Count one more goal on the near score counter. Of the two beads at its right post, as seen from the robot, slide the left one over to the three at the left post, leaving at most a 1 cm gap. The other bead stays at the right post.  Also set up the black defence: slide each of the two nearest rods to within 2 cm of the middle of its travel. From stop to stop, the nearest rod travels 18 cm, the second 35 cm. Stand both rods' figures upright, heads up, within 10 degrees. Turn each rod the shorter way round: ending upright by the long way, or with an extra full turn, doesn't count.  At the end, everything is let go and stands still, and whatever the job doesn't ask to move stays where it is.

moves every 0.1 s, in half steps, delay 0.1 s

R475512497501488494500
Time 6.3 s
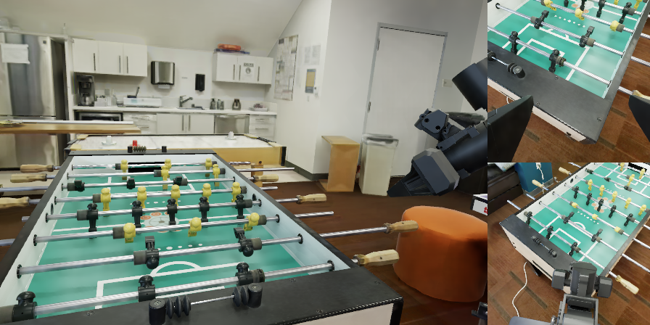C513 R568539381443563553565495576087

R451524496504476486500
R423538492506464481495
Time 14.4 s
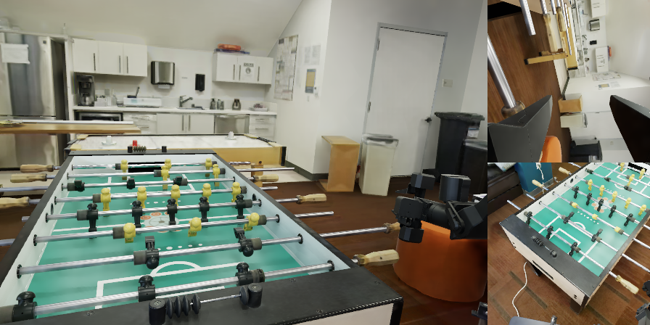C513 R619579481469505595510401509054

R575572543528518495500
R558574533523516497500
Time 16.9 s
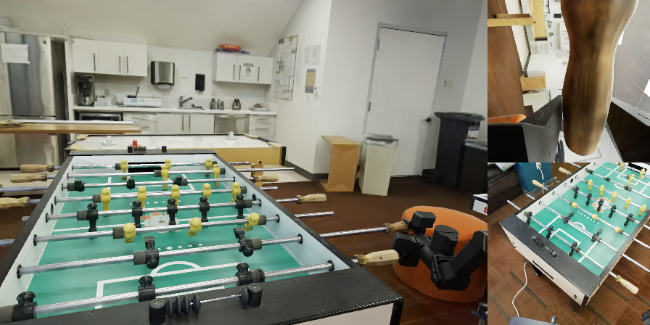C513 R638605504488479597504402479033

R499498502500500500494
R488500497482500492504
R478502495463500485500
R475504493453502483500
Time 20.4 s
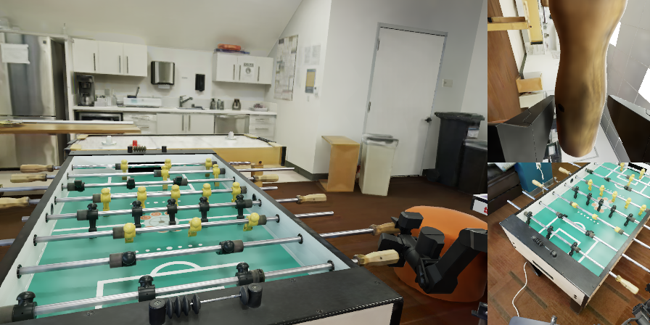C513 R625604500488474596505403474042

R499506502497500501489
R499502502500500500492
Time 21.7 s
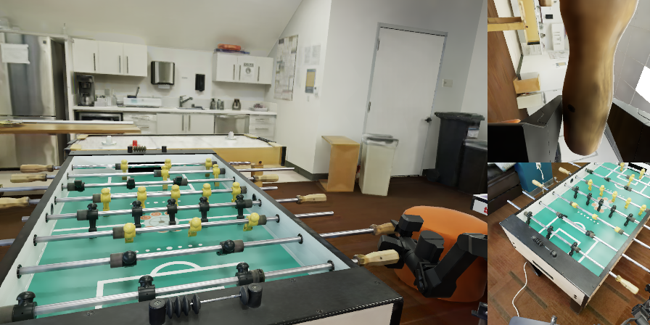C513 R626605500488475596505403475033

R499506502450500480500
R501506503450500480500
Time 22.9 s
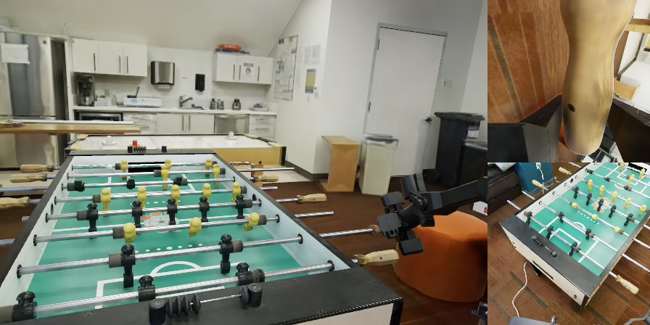C513 R626606497494560580475422557033

hold
hold
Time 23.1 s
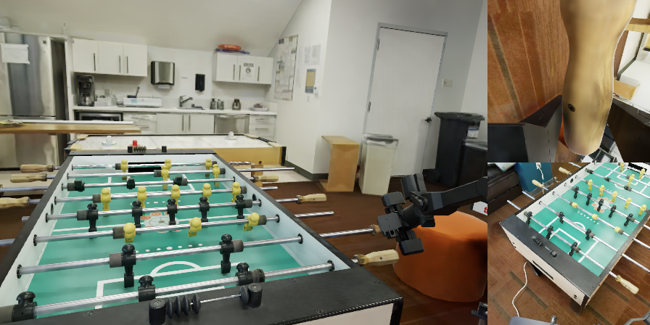C513 R626606498494560580475422557033

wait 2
R500498500500500500514
R498498499500500500514
R501488487500500500519
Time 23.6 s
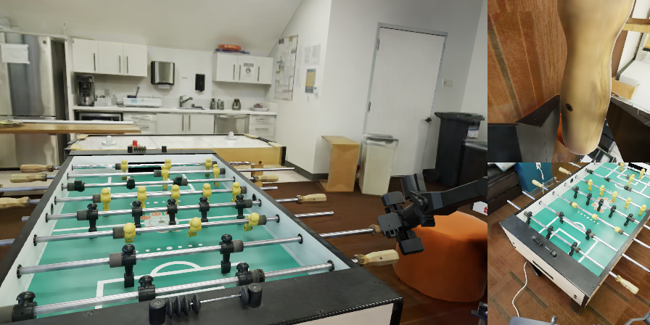C513 R626605498494559580474421556043

R502492472497500501507
R498476451497500501505
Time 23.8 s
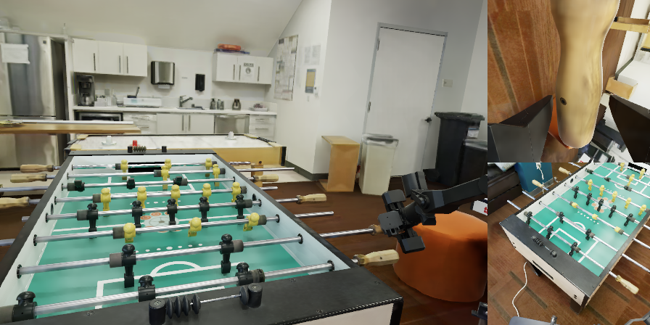C513 R626604497494559581474421556054

R494468436496500500500
R473472409483498499500
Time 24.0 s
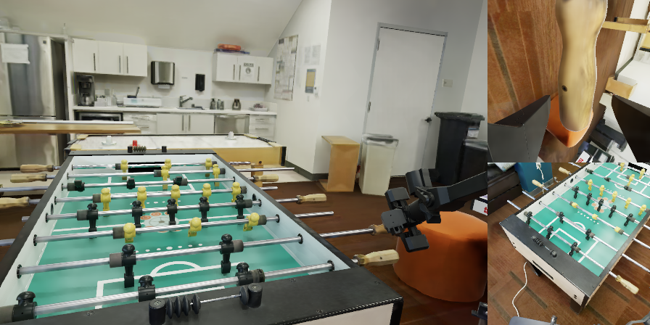C513 R626600492494559580474421556055

R457476391474496499500
R451478379470494499500
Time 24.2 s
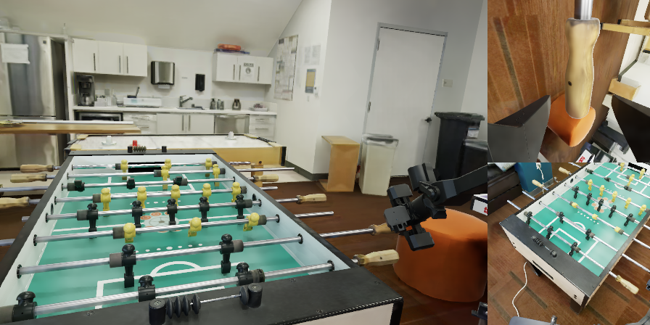C513 R623596482493564577473425560055

R452480378471492500500
R453486385474492499500
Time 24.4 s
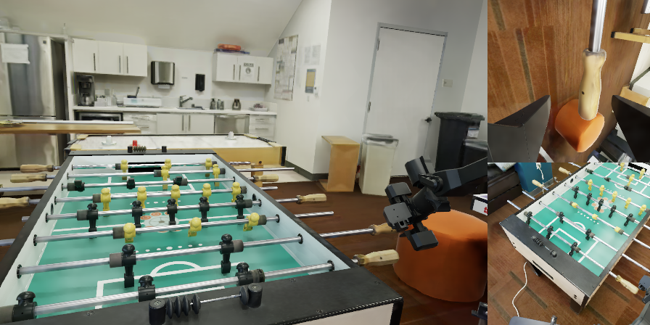C513 R618592470491571570471431566055

R452494393476494500500
R450506407479496502500
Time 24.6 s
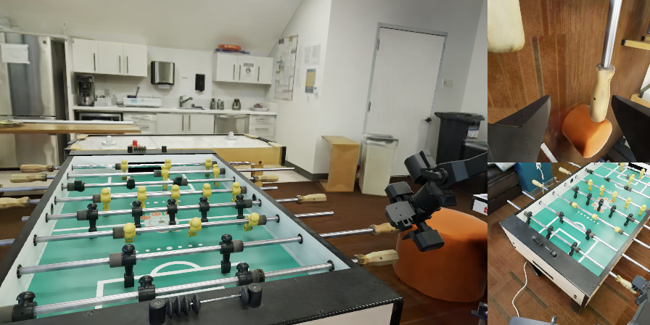C513 R613590459490576564469437571055

R448514420482496501500
R454518436484496502500
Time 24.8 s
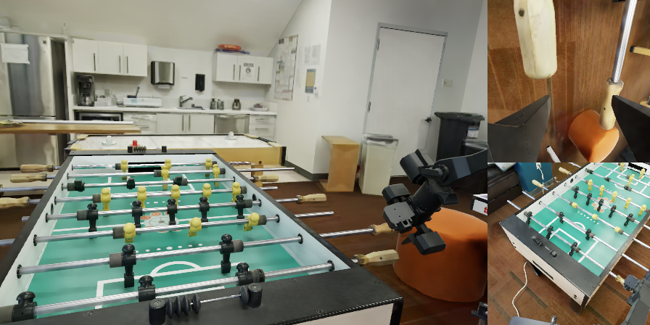C513 R608590451488580559468441574055

R459518444487496501500
R468526464489498500500
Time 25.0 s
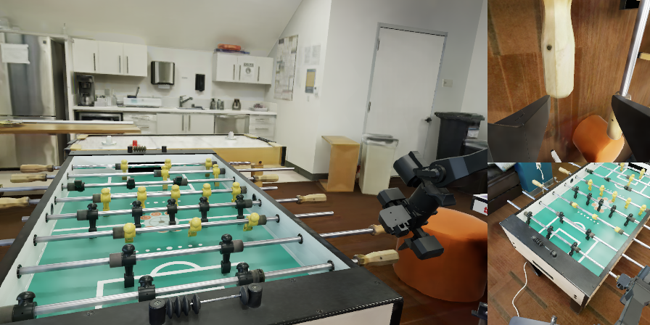C513 R603591445487583555467444576055

R477530479493498501500
R487520490
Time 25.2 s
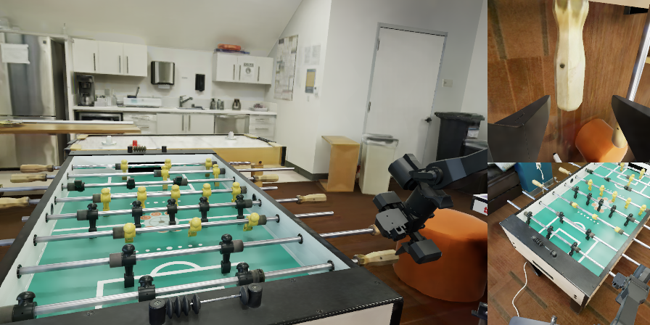C513 R600593442487584552466446577055

R496510494
R502504496
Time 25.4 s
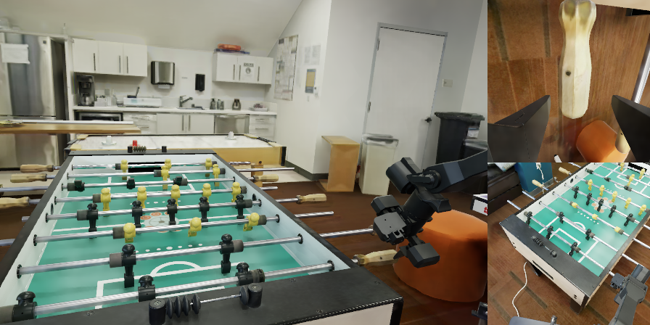C513 R600594441486584552466447578055

R501504498
R501504498
R499504497
R501504498
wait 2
R496522509
R496540518
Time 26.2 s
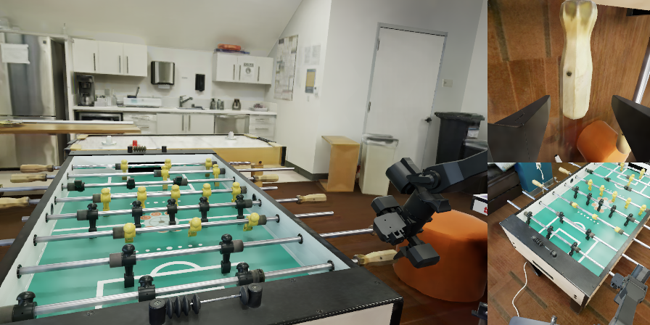C513 R599595441486585551466447578055

R494544524
R496538524
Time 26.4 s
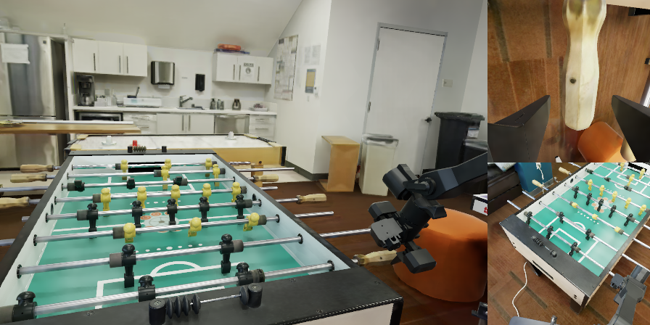C513 R599600443486585551466448578055

R495530520500500500489
R497524516500500500489
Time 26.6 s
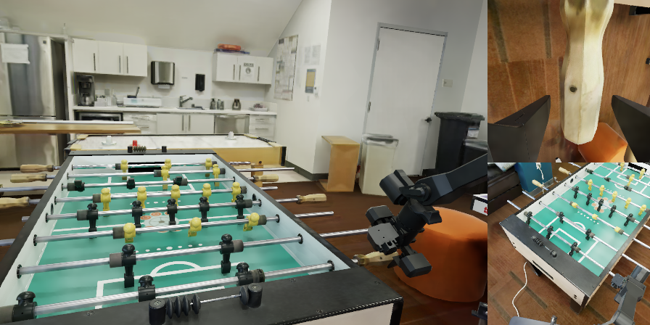C513 R599604445486585551467448578051

R498510510500500500488
R498504504500500500492
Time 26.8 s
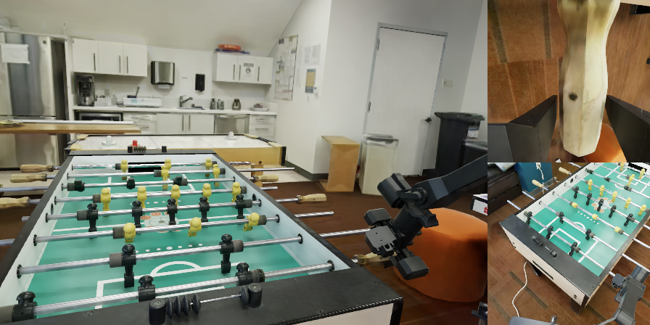C513 R598606446487585551467448579039

R499500502500500500490
R499500502500500500492
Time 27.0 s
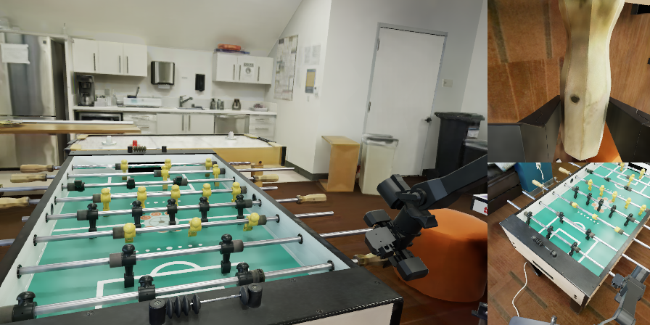C513 R598606446487585550467448579034

R499498502500500500492
R499498502502500501494
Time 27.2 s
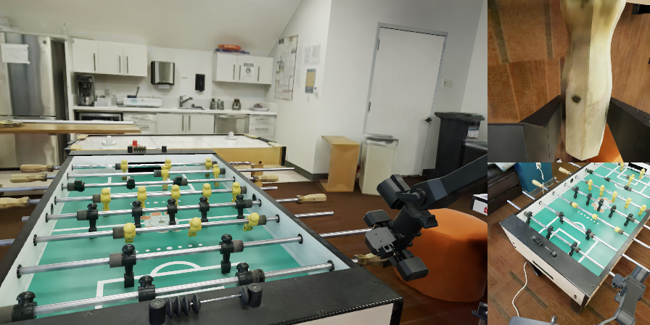C513 R598606446487586550467449579033

R498498504502500501494
R499500502500500500494
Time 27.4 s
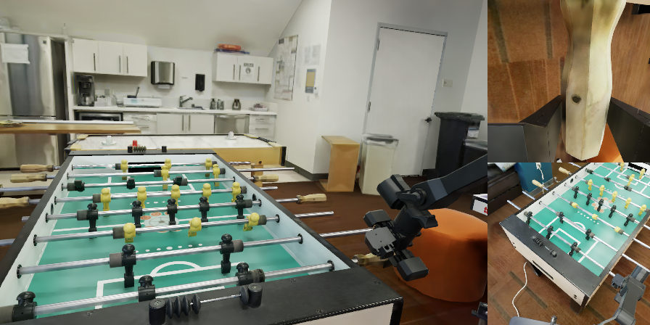C513 R598606446487585550467448579033

R499498502500500500504
hold
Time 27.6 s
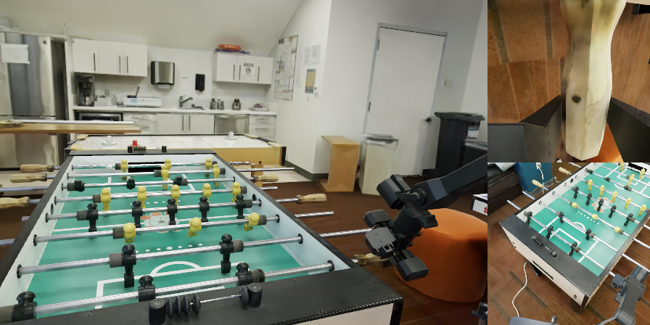C513 R598606446487586550467449579033

hold
R516498509514500504500
R530496516525500509500
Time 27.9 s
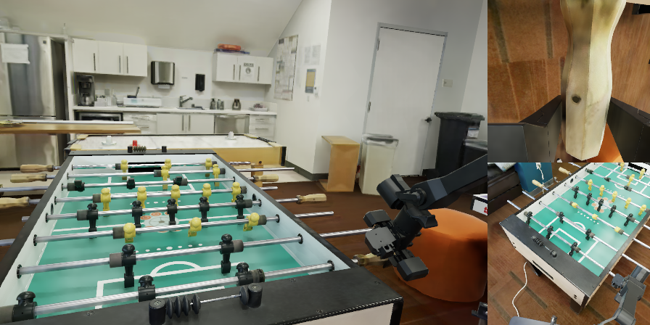C513 R599606446486585551467448578033

R547496521534500513500
R556494527540500514500
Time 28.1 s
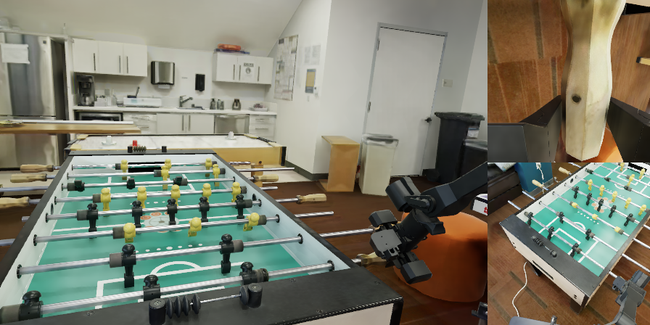C513 R602606448483579559469439573033

R556496527542500514500
R553494524542500514500
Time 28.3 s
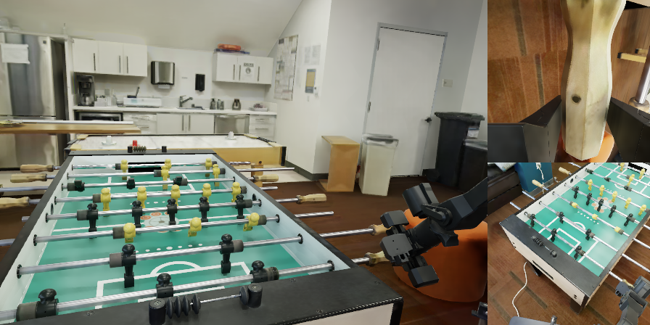C513 R608606451480569569472428564033

R546494521536500512500
R538496517530500511500
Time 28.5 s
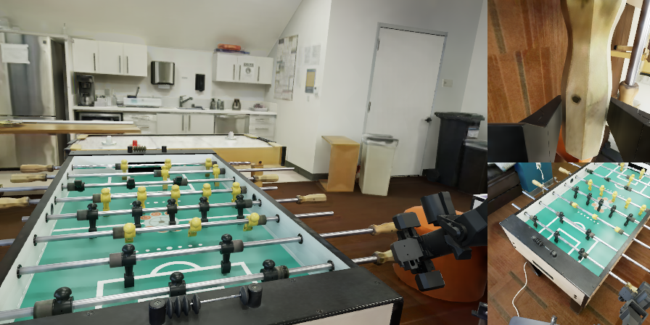C513 R613606453477558578476419553033

R528496515523500508500
R525496513519500506500
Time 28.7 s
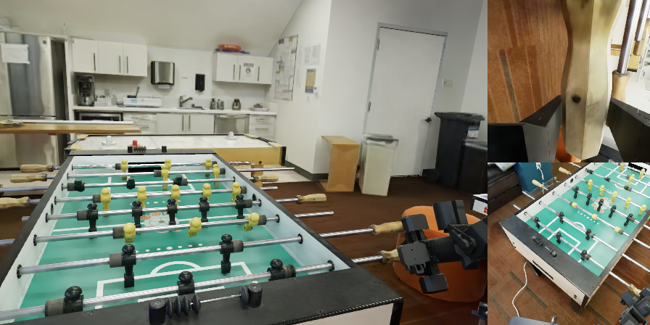C513 R617606455475550583479413545033

R512498508511498505500
R500498504
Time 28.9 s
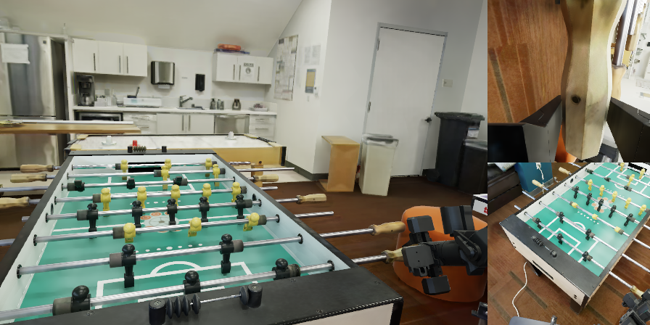C513 R619606456475544586481411541033

R495498502
R495498502
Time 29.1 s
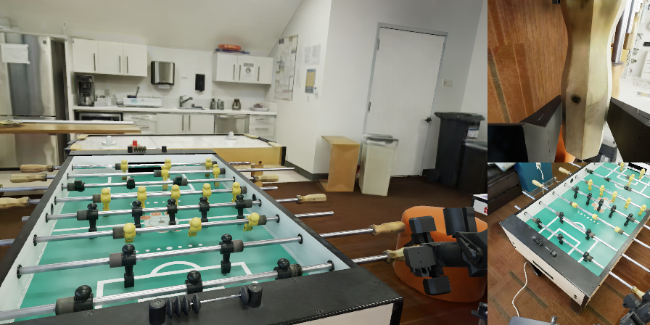C513 R620606456474543586481410540033

R495498502
R495498502
R495498502
R495498502
R496496500500500500514
R496496500500500500514
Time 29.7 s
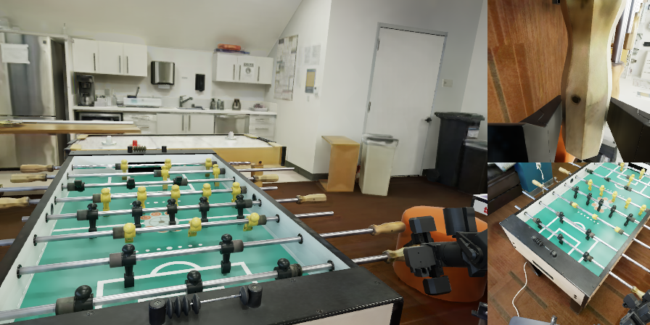C513 R620606456474543586481410540035

R498494490498498499519
R505490480496500498508
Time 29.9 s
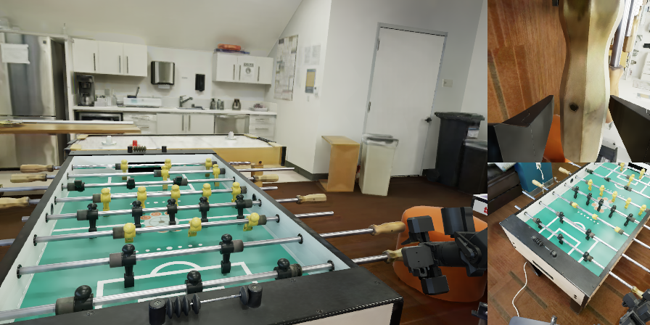C513 R619606456473543586481410540050

R509480465498500499507
R513472456
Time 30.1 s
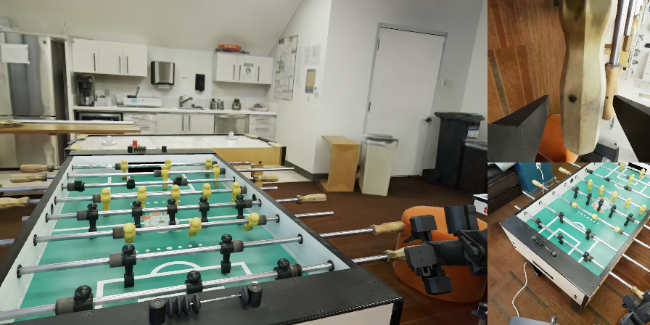C513 R619605454474544586482411541058

R514460454500500500505
R515454456498500499505
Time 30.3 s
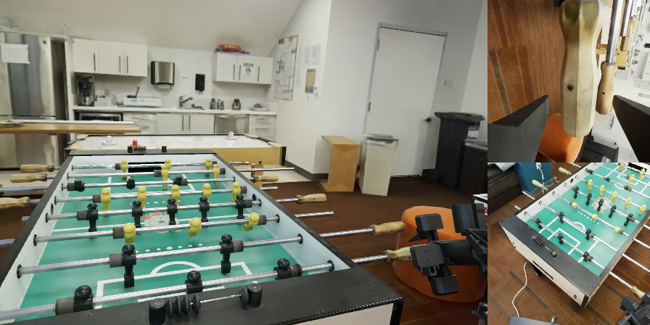C513 R621601449474544586482410541059

R515456463498500499506
R513462466
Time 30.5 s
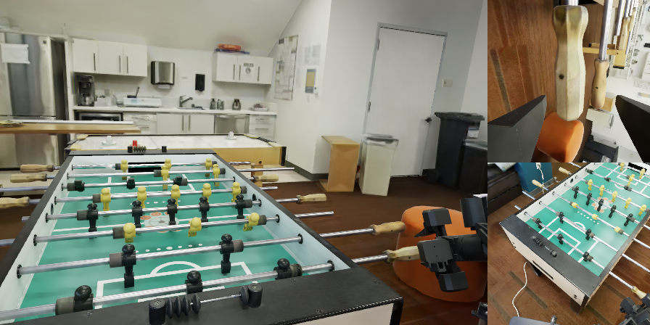C513 R622596445474545586482411541063

R510470474501500498507
R508472477501500498505
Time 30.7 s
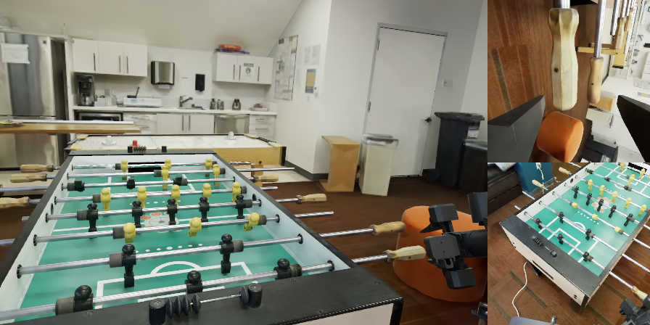C513 R623593442474545586481411541067

R504484486
R501496494
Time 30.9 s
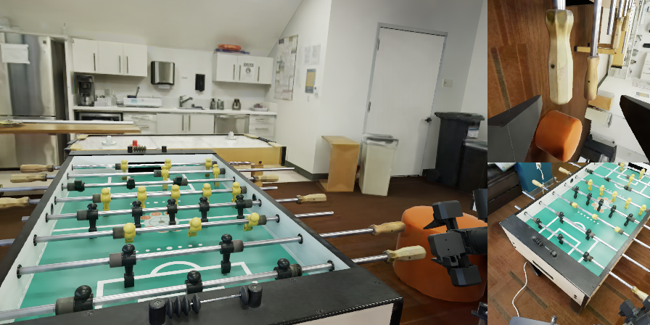C513 R624590441474544586481411541071

hold
hold
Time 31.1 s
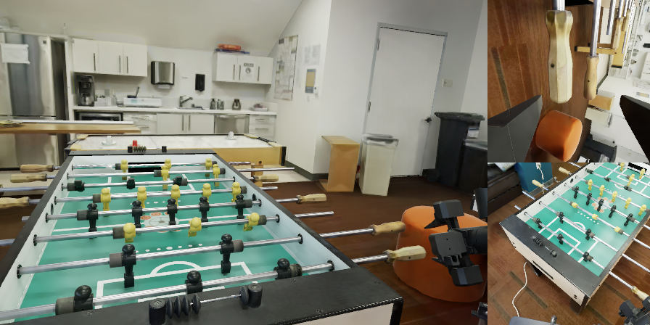C513 R624590440474545586481411541071

hold
hold
